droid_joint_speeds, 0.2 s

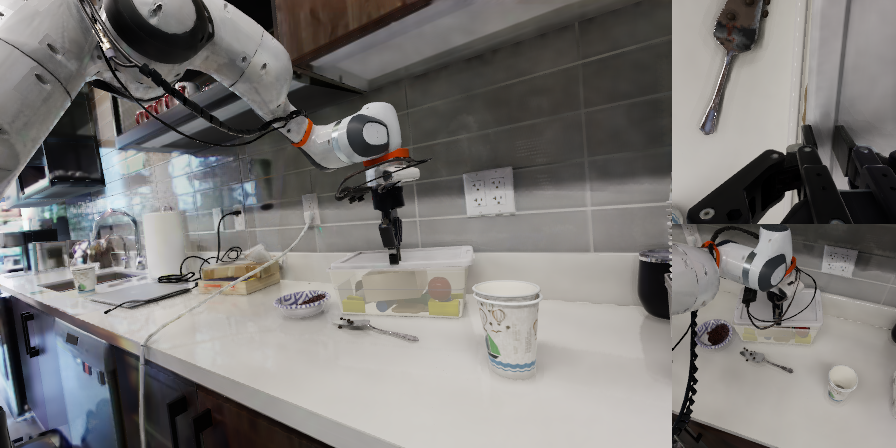R joints -7 32 -7 -86 2 119 62, 694 -132 138, 0 0 -100, 96 27 0, 19. Camera 11 -502 268, 79 61 -5, 61 -79 -11

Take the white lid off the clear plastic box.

[0.02, -0.27, -0.02, -0.18, -0.02, -0.12, 0.05, 1.00]
